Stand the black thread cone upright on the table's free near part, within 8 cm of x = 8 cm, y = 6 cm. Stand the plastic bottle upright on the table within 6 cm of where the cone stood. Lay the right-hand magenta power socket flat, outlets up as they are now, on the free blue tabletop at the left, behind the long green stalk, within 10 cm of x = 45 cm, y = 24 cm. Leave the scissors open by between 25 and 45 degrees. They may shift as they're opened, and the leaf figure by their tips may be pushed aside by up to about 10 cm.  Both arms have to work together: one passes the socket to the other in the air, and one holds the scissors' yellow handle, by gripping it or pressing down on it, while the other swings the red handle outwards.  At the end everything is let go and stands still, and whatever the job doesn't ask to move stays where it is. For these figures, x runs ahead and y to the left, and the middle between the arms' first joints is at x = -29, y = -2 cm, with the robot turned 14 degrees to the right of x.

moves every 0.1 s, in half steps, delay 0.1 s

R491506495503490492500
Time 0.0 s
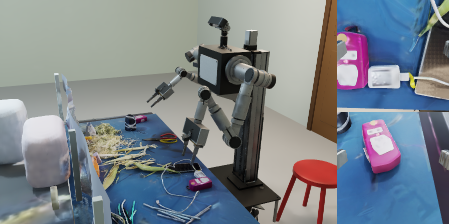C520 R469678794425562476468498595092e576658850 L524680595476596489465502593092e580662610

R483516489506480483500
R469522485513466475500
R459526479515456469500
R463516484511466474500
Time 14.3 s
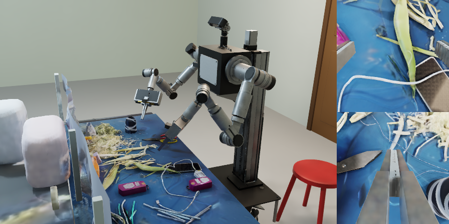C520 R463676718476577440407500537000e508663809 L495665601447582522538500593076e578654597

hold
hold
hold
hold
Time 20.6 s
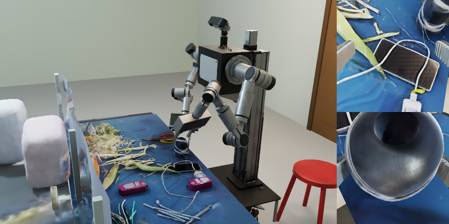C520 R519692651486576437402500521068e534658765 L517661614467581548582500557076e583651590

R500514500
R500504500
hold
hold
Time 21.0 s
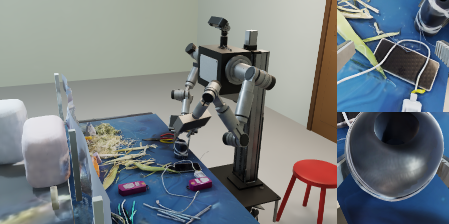C520 R519694651486576437402500520068e534659766 L517661614467581548582500557076e583651590

hold
hold
hold
R500500500501500503518 L500498500
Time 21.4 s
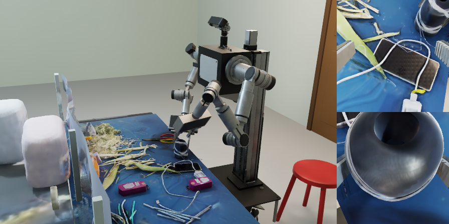C520 R519694651486576437402500521068e534659766 L517661614467581548582500557076e583651590

R500500500501500503518
R502486513500504500516 L501500522500510500500
R506472525500508500500 L501500543500518500500
R506456549502516501505 L500502575500532500500
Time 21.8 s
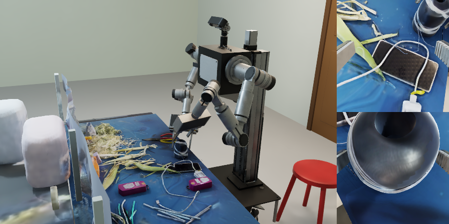C520 R520691653484576437403499523087e535660767 L517661618470581550585500552076e580651591

R505442568502522501500 L501502603500544500500
R493456589502526501495 L500506617502552501500
R481472606502528501493 L499510625502556501500
R468494612503528499488 L499518625503556499500
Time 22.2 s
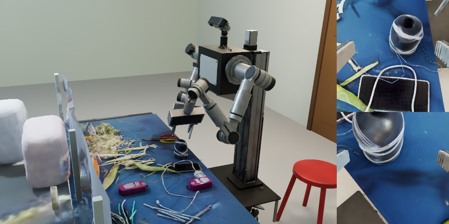C520 R518681672473577442409499542086e539664773 L517663643492581558599499515076e570650599

R463506612503528499491 L493524623503556499500
R461510613502528501487 L492532621502556501500
R461510613502526501490 L491540618502556501500
R464510604503524499489 L488548615500556500489
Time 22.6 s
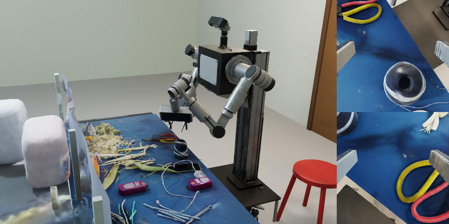C520 R510682697462578450420500560069e542670785 L516671669518580558596499472076e557647612

R468508593503522499492e522516551 L485554612500556500489
R478506566502516501493e521510535 L485554599503552499490
R488504545502512501495 L483554587502546501493
R494502523 L488542562500532500495
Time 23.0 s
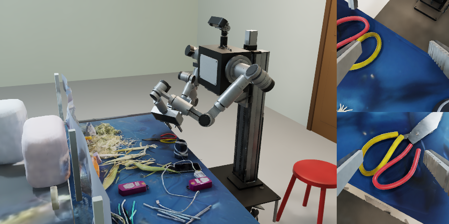C520 R505684712457579456428499569059e544672794 L513683690539579547577500436061e546639628

R498500506 L491526542500522500500
L495512519500510500500
L498500506
hold
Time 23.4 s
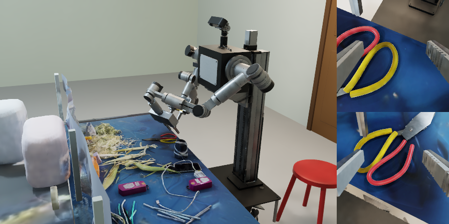C520 R505684713456579456429499570059e545673795 L511687696543579544571500429059e541633636

hold
hold
hold
hold
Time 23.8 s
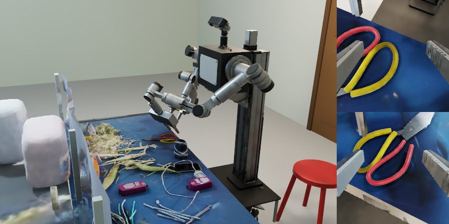C520 R504684713456579457429499570059e545673795 L511686696543579544571501429059e541633636

hold
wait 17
R496518494498500499475 L505518504498500499483
R491534488498500499475 L509538505498500499483
R491546488500500500460 L512550509500500500476
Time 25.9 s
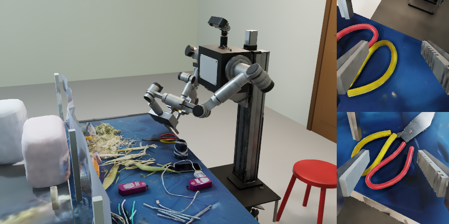C520 R503687712456578456429500571038e545673797 L512690696543579543571499430044e542634636

R492552486500500500468 L512556509500500500481
R495546492500498500479 L507550505500500500491
R499536497500498500492 L502540501
R500532500 L502528501
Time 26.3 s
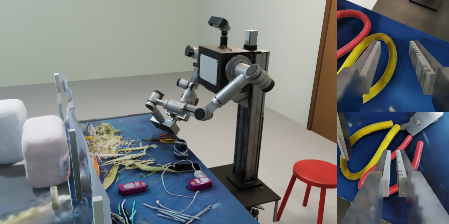C520 R502696710456578456429500570004e546674802 L513701697543579543571500430027e544638637

R500530500 L500520500
R499516502 L500510500500502500480
L500502500500502500480
L500500500500500500490
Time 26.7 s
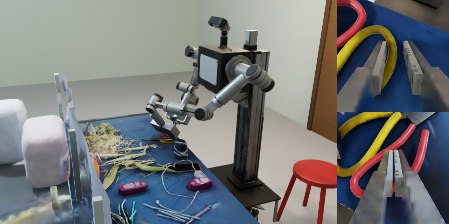C520 R502700710456578456429499570002e546674804 L514703697544579543571500429009e544638638

hold
hold
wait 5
R494500511
R490500522
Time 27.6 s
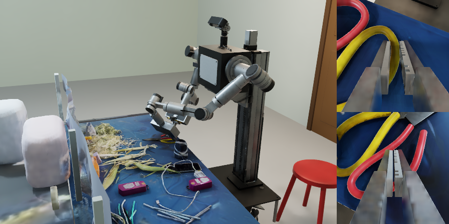C520 R502700711456578456429500570002e546674806 L514703697544579543571500429009e544638638

R486500527
R484500526
R480500525
R479500522
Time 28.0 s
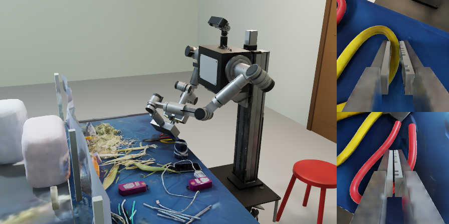C520 R498700716456578456429500570002e544674810 L514703697544579543571500429009e544638638

R478502520
R479500518
R488500510
hold
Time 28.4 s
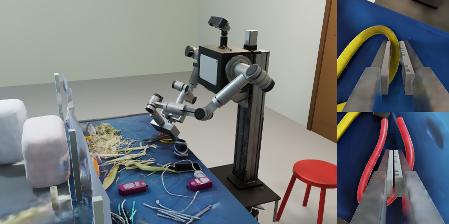C520 R495701720456579456429500570002e543674813 L514703697544579543571500429009e544638638

hold
hold
L500500500500500500516
L500500500500500500516
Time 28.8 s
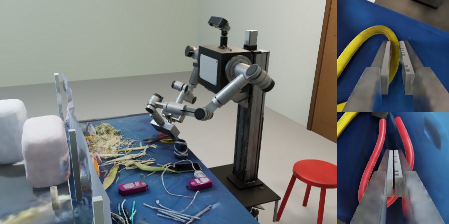C520 R495701720457579456429500570002e542674813 L514703697544579543571499429016e544638638

L500500500500500500508
hold
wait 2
R500480500499504502500 L500480500500492500500
R500460500499506504500 L500458500500484500500
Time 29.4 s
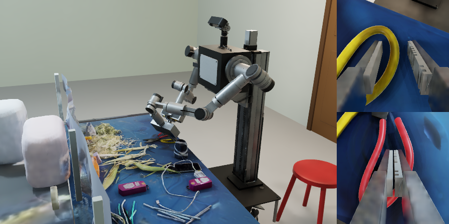C520 R495699720456578456429499571002e542674812 L513702698542580544573500431024e545639637

R484442496496510505506 L500440487500476500500
R470432495495512507506 L503428475500470500500
R437434492495514507518 L505422446500464500500
R406442489495516507516 L507418422500458500500
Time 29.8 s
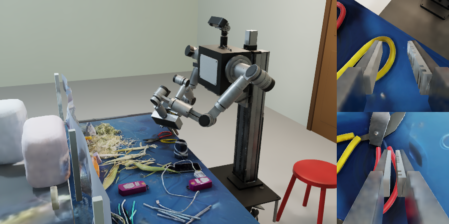C520 R487686719449575458436499577015e538673804 L513686692531579552587500450024e550645628

R394442487494518511524 L508422409499456502500
R394446487494518511517 L507424405499456502500
R390452485495516509524 L507438394498454499505
R386458486495516509517 L507450388498454499505
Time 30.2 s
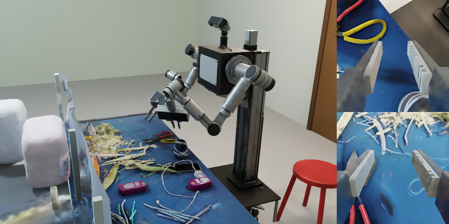C520 R464675716438569463446497584047e527669794 L515669671510580559599499484027e559650614

R383468487494518511519e462478465 L509464382497452501512
R382476485494518511511e465476468 L510474380499452502510
R384486485495518509512 L510484378500454500513
R381494486495518509508 L509488376498454499510
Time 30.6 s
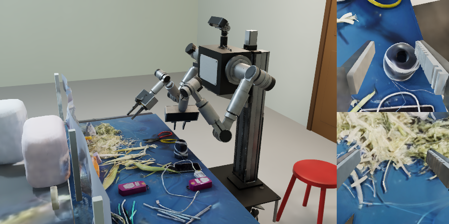C520 R438670713429563469459498591071e517664787 L516663645488580558598500520044e569652602

R381502486494518511512 L508490384498458499512
R380504486494516511509 L509492393498462499508
R392506488497514509510 L507494422500472500506e525502484
R402504490497514508506 L504496448499482502500e514502492
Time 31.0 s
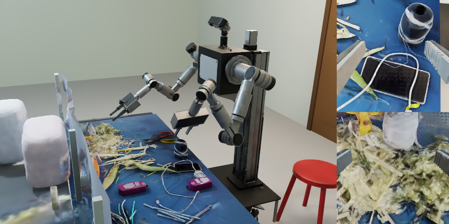C520 R412671711421557477471499596087e509657783 L518661622473581552588500547058e578652595

R429502491498510506505 L502496477500492500500
R453498494499506504500 L501500496
R478500496 L500500500
R494500498
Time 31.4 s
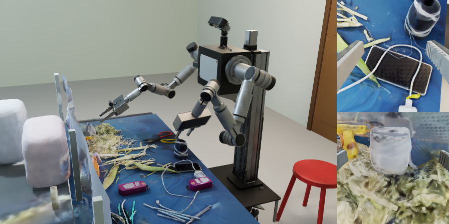C520 R401672709418554480476499597091e504653779 L519661620471581551587500550059e579652594

hold
hold
hold
R489514496
R476528491
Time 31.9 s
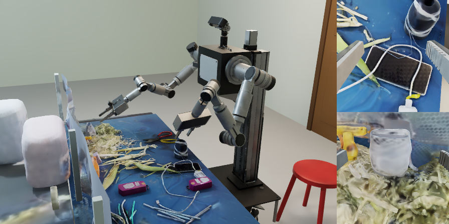C520 R399673709418554480476499597091e503651779 L519661620471581551587500550059e579652594

R461546486498498499500
R449558481
R454548485
R462532488
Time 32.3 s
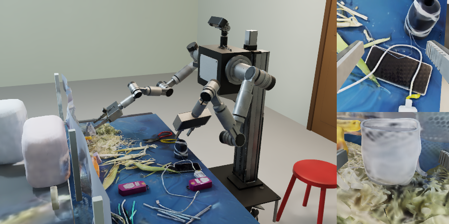C520 R390684706419555479476500597091e499647776 L519661620471581551587500550059e579652594

R467524490
R469518491
R483506494499500502460
R497498497499500502460
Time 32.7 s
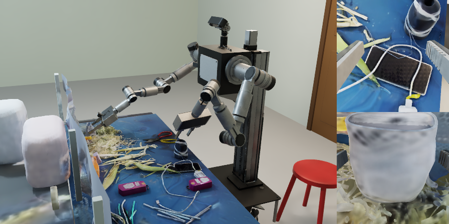C520 R384687704418554479476500597080e496642773 L519661620471581551587500550059e579652594

R500500500500500500460
R500502500500500500460
R500500500500500500460
R500500500500500500460
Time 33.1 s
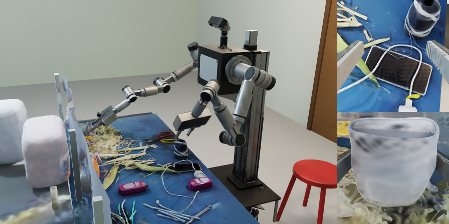C520 R384687704418553479476501597073e496642773 L519661620471581551587500550059e579652594

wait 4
R500480500500496500490
R500460500
R513436511500492500490
R525414518500486500490
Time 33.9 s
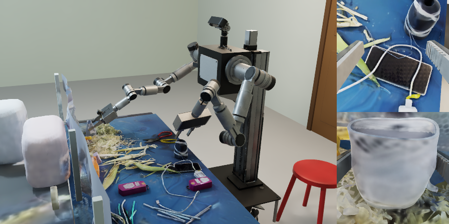C520 R386678704419553476471499596073e497645777 L519661620471581551587500550059e579652594

R553428543499486497490
R575446562501486498490e539564557
R588476573500486500490e553568566
R594496575498486499490
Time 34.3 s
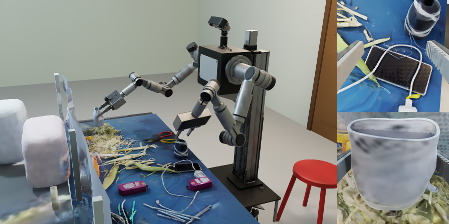C520 R400664715422553466460500592073e502655789 L519661620471581551587500550059e579652594

R594504575501484498490
R594506575503484499490
R593512577502486501490
R594516575500484500490
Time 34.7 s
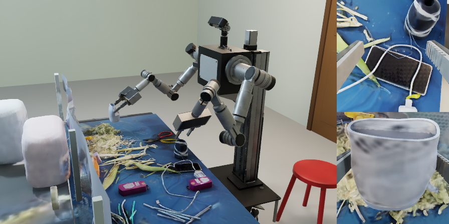C520 R421666731427553458449499586073e515666808 L519661620471581551587500550059e579652594

R585540570501488498490
R577564564501494498490
R555574541
R531578526
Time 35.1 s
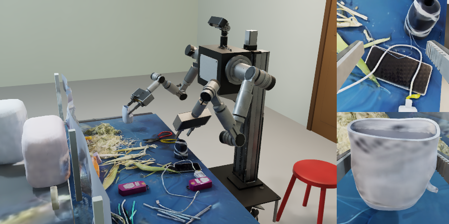C520 R437678744430554453444500583073e529670826 L519661620471581551587500550059e579652594

R516556514
R510538508
R506528502e523502502
R502524501e520502499
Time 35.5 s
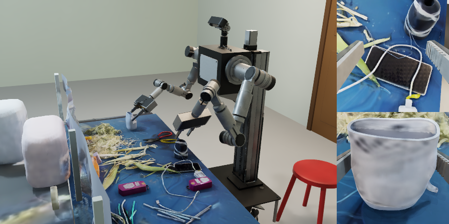C520 R439687746430554453444500583073e537671831 L519661620471581551587500550059e579652594

R500514500
hold
hold
hold
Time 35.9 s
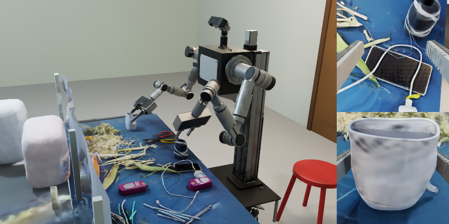C520 R439687745430553452444500583073e539671831 L519661620471581551587500550059e579652594

R502502501500500500520
R502502501500500500520
R501504503500500500515
hold
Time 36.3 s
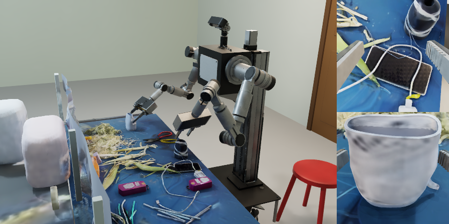C520 R439688746430554453444500583091e539671832 L519661620471581551587500550059e579652594

hold
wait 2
R511488506
R522476515
R535458526
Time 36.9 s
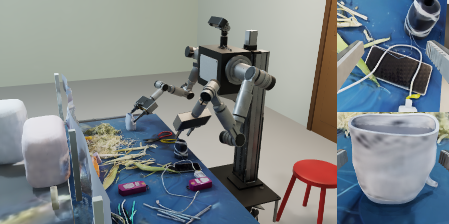C520 R442686747430554453444499583091e540671833 L519661620471581551587500550059e579652594

R548444532
R544436531
R537432526
R525448518
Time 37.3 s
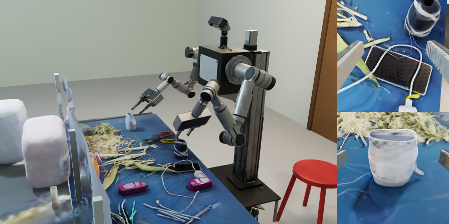C520 R452673754430554453444500583091e542670837 L519661620471581551587500550059e579652594

R517464513
R508484507
hold
hold
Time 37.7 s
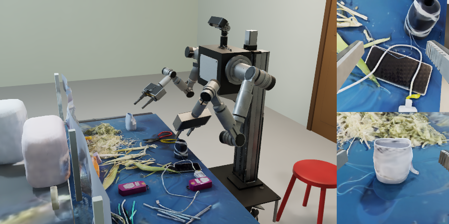C520 R454668755430554453444499583091e540669838 L519661620471581551587500550059e579652594

hold
hold
hold
hold
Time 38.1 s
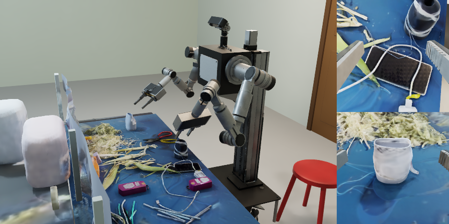C520 R454668755430554453444499583091e540669838 L519661620471581551587500550059e579652594

hold
hold
hold
hold
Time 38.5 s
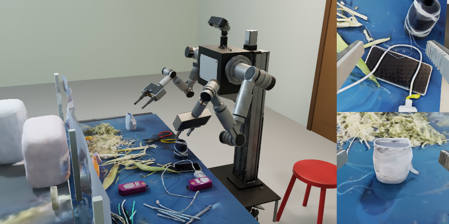C520 R454668755430554453444499583091e540669838 L519661620471581551587500550059e579652594

hold
hold
hold
hold
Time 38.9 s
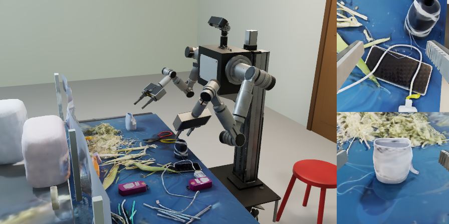C520 R454668755430554453444499583091e540669838 L519661620471581551587500550059e579652594

done
